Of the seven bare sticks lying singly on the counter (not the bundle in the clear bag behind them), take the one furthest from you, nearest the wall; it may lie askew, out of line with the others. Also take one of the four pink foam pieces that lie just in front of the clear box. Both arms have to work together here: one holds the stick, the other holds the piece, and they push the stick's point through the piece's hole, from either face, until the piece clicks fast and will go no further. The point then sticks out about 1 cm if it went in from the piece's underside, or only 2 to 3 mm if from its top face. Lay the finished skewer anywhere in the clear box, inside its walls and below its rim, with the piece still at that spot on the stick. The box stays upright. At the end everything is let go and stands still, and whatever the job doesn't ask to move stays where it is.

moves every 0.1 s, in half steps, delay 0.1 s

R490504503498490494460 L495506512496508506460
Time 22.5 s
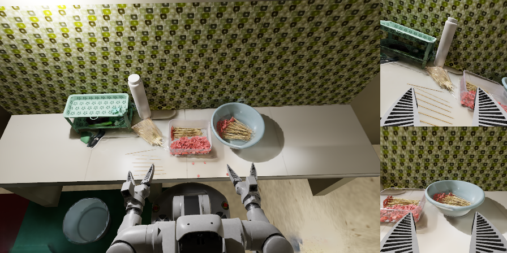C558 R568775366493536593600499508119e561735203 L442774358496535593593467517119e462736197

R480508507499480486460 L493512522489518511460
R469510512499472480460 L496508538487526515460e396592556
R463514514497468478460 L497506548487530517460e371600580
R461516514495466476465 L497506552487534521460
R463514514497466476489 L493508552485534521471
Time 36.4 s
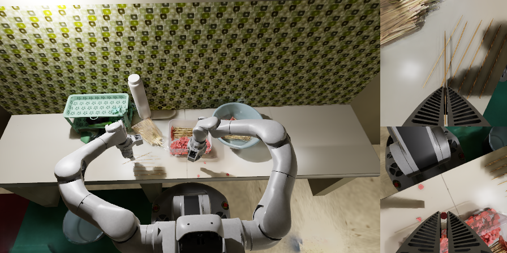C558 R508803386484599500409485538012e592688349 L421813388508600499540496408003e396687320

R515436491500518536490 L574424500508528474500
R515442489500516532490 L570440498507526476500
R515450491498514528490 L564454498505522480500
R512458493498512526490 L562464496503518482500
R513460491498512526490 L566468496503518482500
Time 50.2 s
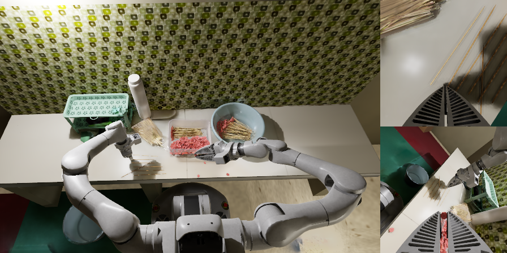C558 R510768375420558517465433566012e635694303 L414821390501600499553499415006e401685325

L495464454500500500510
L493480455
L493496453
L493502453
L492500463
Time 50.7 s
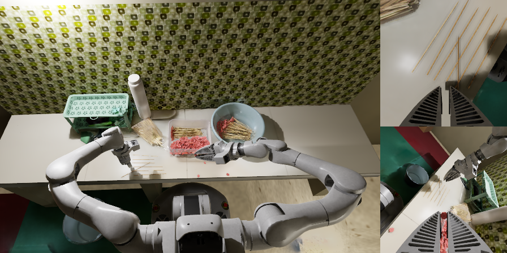C558 R510768375420558517465433566012e635694303 L415818377501600499552498415015e394682316

L493498476
L493504486
L493510490
L493512488
L493512488
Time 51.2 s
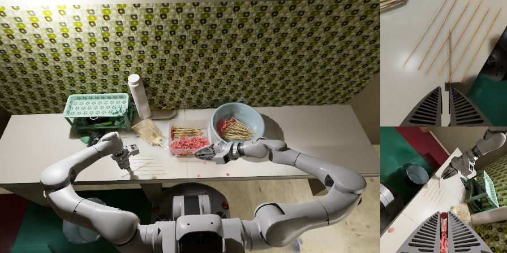C558 R510768375420558517465433566012e635694303 L414819372501600500552499415015e391683312

L495510490
L495510490
L497510488
L497510488
L496508492
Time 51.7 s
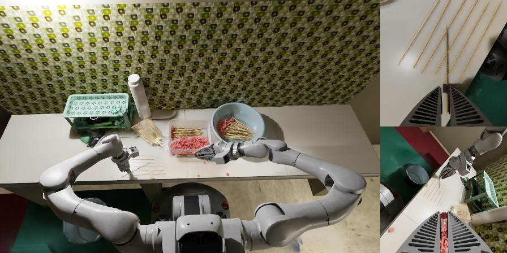C558 R510768375420558517465433566012e635694303 L414821370501600500552499415015e391683311

L496506494
L498502496
L498502496
L496502498
L496502498
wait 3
L498506498
L498512498
L498512498
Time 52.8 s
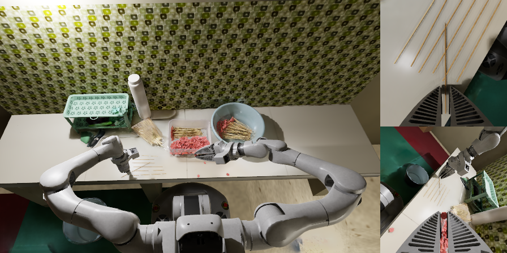C558 R510768375420558517465433566012e635694303 L413823369500600499553499415015e390684311

L502508500
L504506502
L504504502
L506502502
L506502504
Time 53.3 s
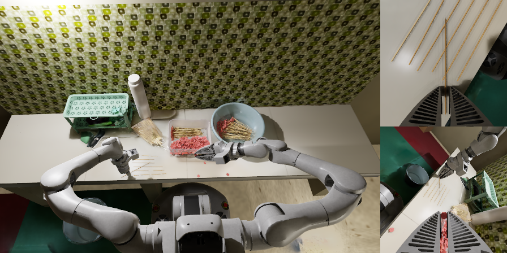C558 R510768375420558517465433566012e635694303 L413824369500600499553499415015e390685311

L506502504502500500491
L506502504502502500491
L506502498
L504500500
L504500500e504492504
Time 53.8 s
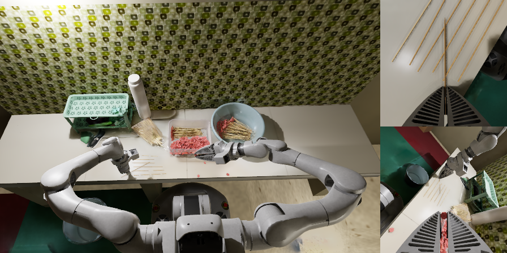C558 R510768375420558517465433566012e635694303 L413825369500600500553500415002e391685312

L504500500e504492504
L520474505
L534450506
L553426517503514488500
L565416520505526478500
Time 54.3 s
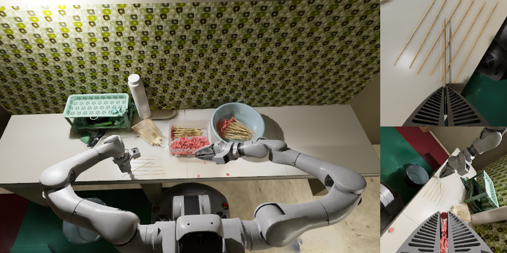C558 R510768375420558517465433566012e635694303 L419817369503600498550497414002e391681311

L572416528510530475500
L580422531510532473500
L577440527507530476500
L567452524505524480500
L557460521505520484500
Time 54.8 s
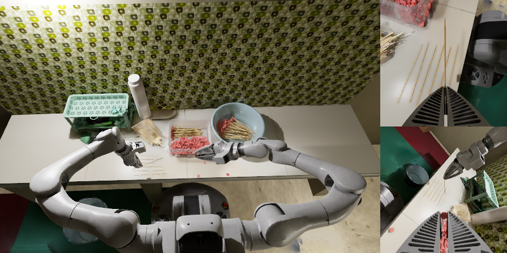C558 R510768375420558517465433566012e635694303 L437802373524597500527493404002e389677306

L561468520505522482500
L571470518505524480500
L567476514503522482500
L569480512503522482500
L573484512503522480500
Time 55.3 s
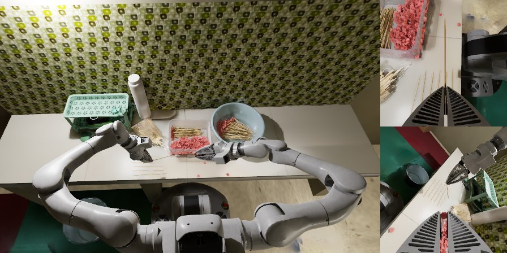C558 R510768375420558517465433566012e635694303 L452795377538592498508494400002e391676310

L570486510503522482500
L566490510503522484500
L564494510503520484500
L556496507503516486500
L546496505501514490500
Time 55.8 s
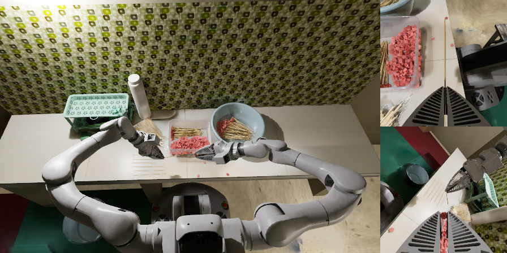C558 R510768375420558517465433566012e635694303 L467793380550586493491497400002e395678316

L530496504500510492500
L526498504500508494500
L524498501500508494500
L526496502502508494500
L520498501502506494500
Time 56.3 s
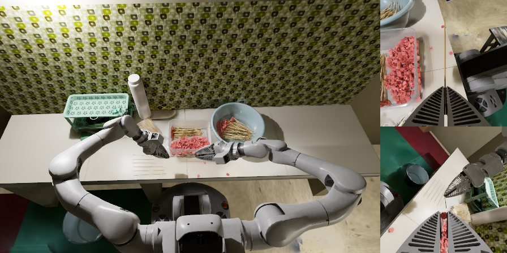C558 R510768375420558517465433566012e635694303 L473792381554584490484498401002e398680321

L518498503500504496500
L516496505500504496500
L516496503500506496500
L516496501500506496500
L516496501
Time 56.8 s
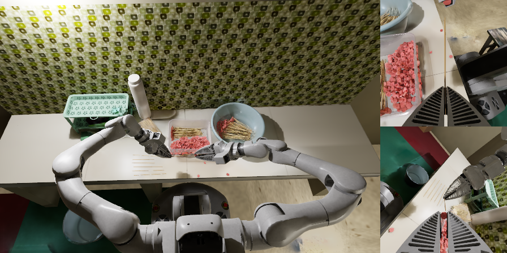C558 R510768375420558517465433566012e635694303 L476792382556582488481499402002e399681322

L510496501
L506496500
L504496500
L504496500
L504496500
L504498498
hold
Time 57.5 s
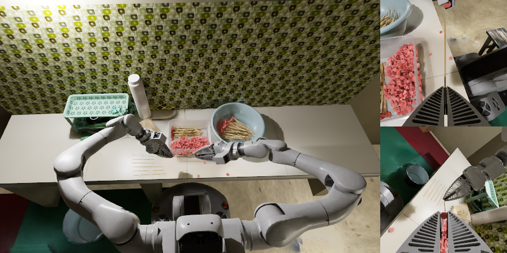C558 R510768375420558517465433566012e635694303 L477792382556582488480499402002e399681323

hold
L506496496
L510494493
L510494495
L506494498
L506492500
L508492500
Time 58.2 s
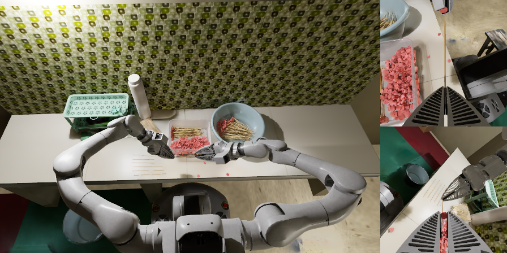C558 R510768375420558517465433566012e635694303 L480791380556582487479499402002e399680323

L506492502
L504494502
L502496504
L500498504
L500498504
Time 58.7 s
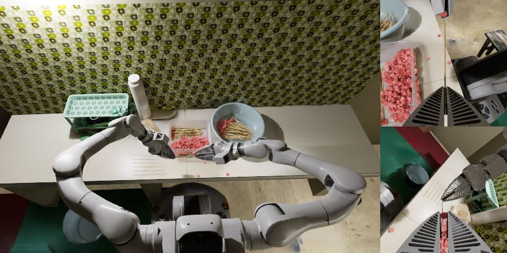C558 R510768375420558517465433566012e635694303 L481790380556582487480499402002e399680323

L498498504
L498498504
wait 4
L502500502
hold
L504498500
L504496500
L506494500
L508494498
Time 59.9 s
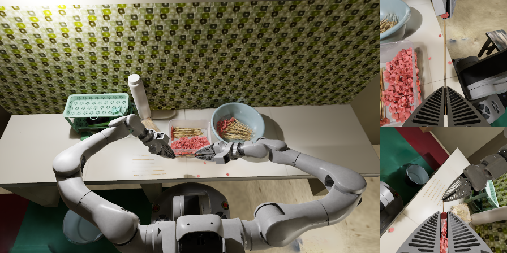C558 R510768375420558517465433566012e635694303 L481789380556582488480499402002e399679323

L506496498
L504498500
hold
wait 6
L504498498500500500496
L508494496
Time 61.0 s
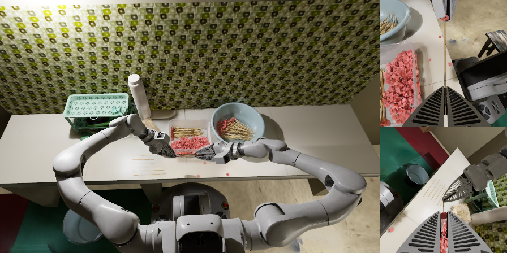C558 R510768375420558517465433566012e635694303 L482789380556582488480499402001e400679323

L512492497
L512490497500500500509
L510492497
L510492499
L508494498
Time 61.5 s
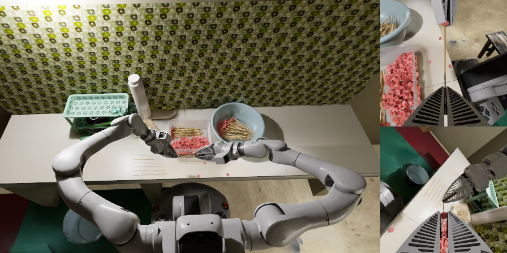C558 R510768375420558517465433566012e635694303 L485787380556582488480499402002e400678323

L506496498
L504498498
L504498498
L504498498
L504498498
L502498498
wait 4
R500500500502500500523
R500500500502500500523
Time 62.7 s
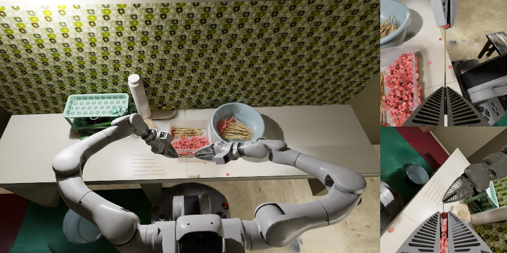C558 R511768375420558517465433565014e635694303 L485787380556582488480499402002e400678323

R500500500500500502520
hold
hold
hold
hold
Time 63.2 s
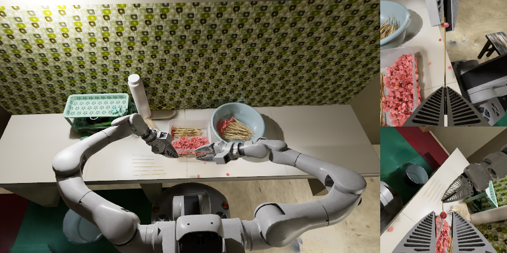C558 R510768376420557517466433565033e635695301 L486787379556582488480499402002e400677323

R520486493
R541472490
R538464500 L503500518502498506500
R528468506 L506500534501494514500
R522474507 L509502557503488524500
R517468511 L512502569502486530500
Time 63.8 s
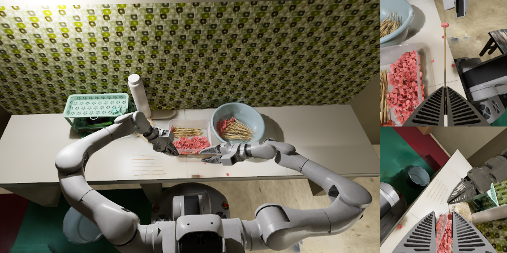C558 R518765372420557516466434567033e636699293 L486787385549587491485498401002e405675327

R512476509 L513500553503490522500
R505482510 L513502553503490522500
R502494504 L510508563500486528500
L513504551501490522500
L515514547501490522500
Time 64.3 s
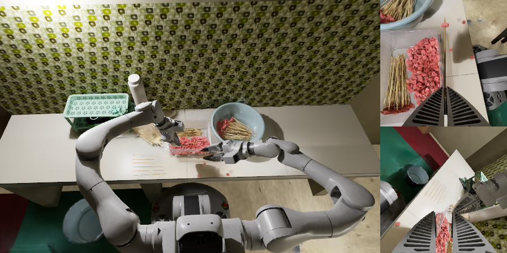C558 R519762374419557517466433566033e636698292 L489788400531595497495498400002e423671337

L513524557502486528500
L514524541501490522500
L512538533499492518500
L504554538501490520500
L506554530501494518500
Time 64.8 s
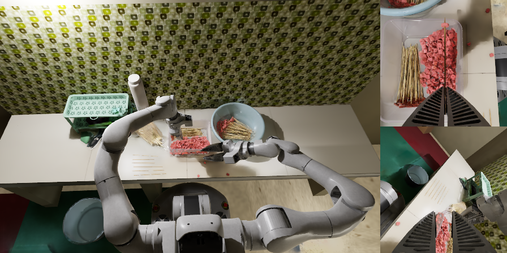C558 R519762374420557517466433565033e636698292 L491794413513599500505500400002e441673344

L507556516499498510500
L501558510
L500556506
L500548506
L500540504
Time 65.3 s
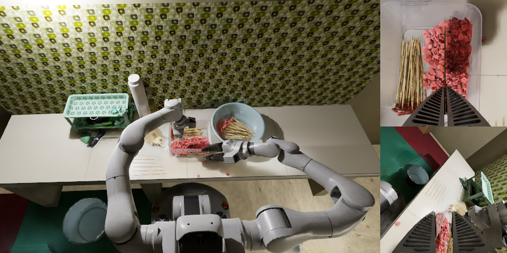C558 R519762374420557517466433565033e636698292 L492806416509600500506500400002e452681347

L500530502
L498524502
L498522502
L496520500
L496518500
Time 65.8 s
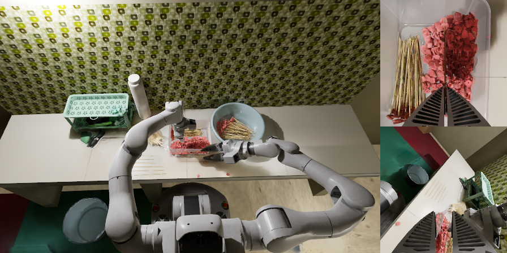C558 R519762374420557517466433565033e636698292 L492811416510600500506500400002e454685348

L496516500
L496516500
L496518500
L496514500
L496510500
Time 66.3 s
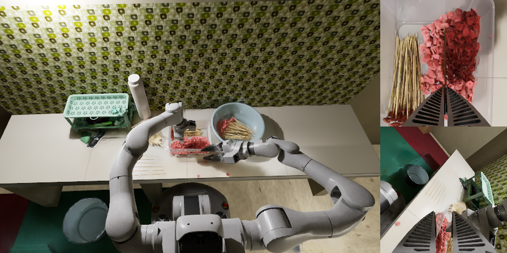C558 R519762374420557517466433565033e636698292 L492813416510600500506500400002e455687348

L496506502
L496506502
L498504500
L498504498
L498504498
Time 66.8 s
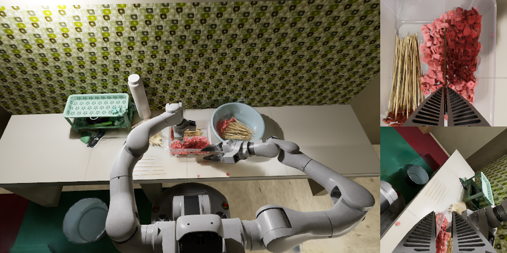C558 R519762374420557517466433565033e636698292 L492814417509600500506500400002e455687348

L498504498
L498502500
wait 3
L500500500500500500520
L500500500500500500520
L500500500500500500513
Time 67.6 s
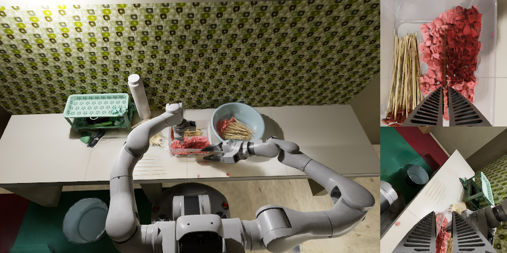C558 R519762374420557517466433565033e636698292 L492814417509600500506500400013e455688348

hold
hold
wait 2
L496470500
L494440500
L492404504
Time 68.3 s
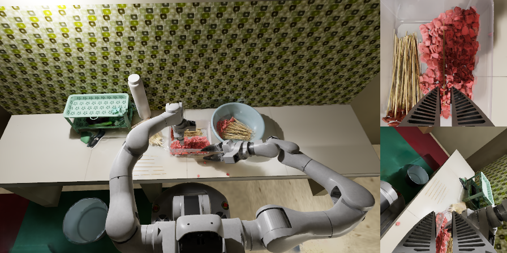C558 R519762374420557517466433565033e636698292 L491810416508600500506500400020e454684347

L494386502
L496392504
L498406504
L502446502
L504476502
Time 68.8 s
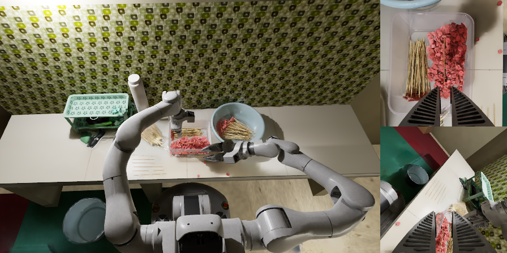C558 R519762374420557517466433566033e636698292 L489789417508600501506500400020e450672345

L504494498
L504494498
L504494498
L504496498
L504498498
L504498498
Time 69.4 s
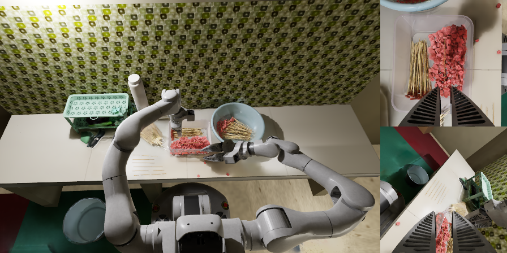C558 R519762374420557517466433566033e636698292 L489788417509600500506500400020e449671345

hold
hold
hold
hold
hold
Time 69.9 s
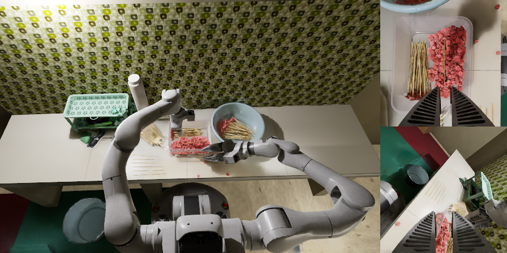C558 R519762374420557517466433566033e636698292 L489788416509600500506500400020e449671345

hold
hold
hold
hold
hold
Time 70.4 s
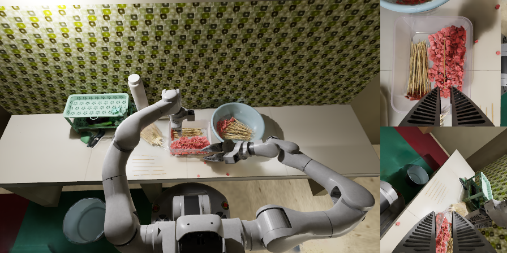C558 R519762374420557517466433566033e636698292 L489788416509600500506500400020e449671345

hold
hold
hold
hold
hold
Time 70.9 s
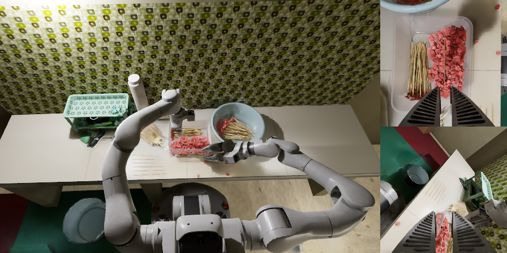C558 R519762374420557517466433566033e636698292 L489788416509600500506500400020e449671345

done
